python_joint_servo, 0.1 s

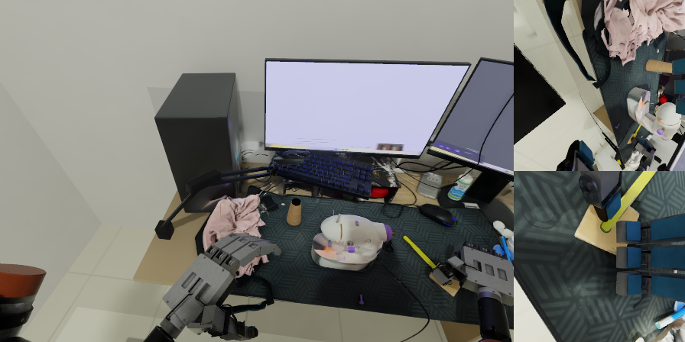R joints 100 -58 27 76 -63 -78 -59, 471 -564 9, 0 -1 -100, -43 90 -1, 7, tips -99 -73 131, -83 -87 117, -58 -102 112, -34 -118 109. L joints -121 -86 13 105 70 -70 72, 344 23 155, 0 -42 -91, 99 -10 5, 145, tips -105 36 147, -158 206 126, -127 222 126, -95 235 127. Torso joints 525. Base. Camera 128 1 744, 75 1 -66, 0 -100 -1
right.servo_j([1.750, -1.009, 0.469, 1.319, -1.101, -1.363, -1.037])
right.gripper.move(0.007)
right.move_thumb(-0.099, -0.073, 0.131)
right.move_index(-0.083, -0.087, 0.117)
right.move_middle(-0.058, -0.102, 0.112)
right.move_ring(-0.034, -0.118, 0.109)
left.servo_j([-2.110, -1.503, 0.229, 1.827, 1.219, -1.219, 1.250])
left.gripper.move(0.145)
left.move_thumb(-0.105, 0.036, 0.147)
left.move_index(-0.158, 0.206, 0.126)
left.move_middle(-0.127, 0.222, 0.126)
left.move_ring(-0.095, 0.235, 0.127)
torso.move(0.525)
base.move(0.000, 0.000, 0.000)

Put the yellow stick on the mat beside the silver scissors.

right.gripper.move(0.008)
left.gripper.move(0.144)
left.move_thumb(-0.104, 0.036, 0.147)
left.move_ring(-0.095, 0.234, 0.127)
